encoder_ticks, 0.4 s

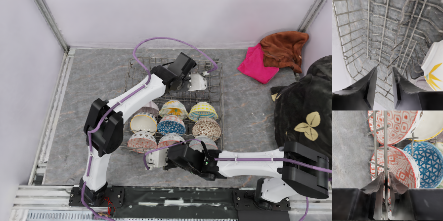R joints 73 86 42 2 16 -32, 164 36 90, 46 62 -64, 84 -6 54, 11. L joints -41 119 104 -43 -12 51, 429 25 151, 54 -19 -82, -84 -10 -53, 24. Camera -143 26 978, 48 2 -88, 2 -100 -2
2881,3022,2524,2072,2229,1687,11,1587,3398,3235,1560,1913,2627,24

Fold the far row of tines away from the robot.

2878,3037,2534,2083,2218,1690,0,1581,3452,3287,1483,1922,2737,24
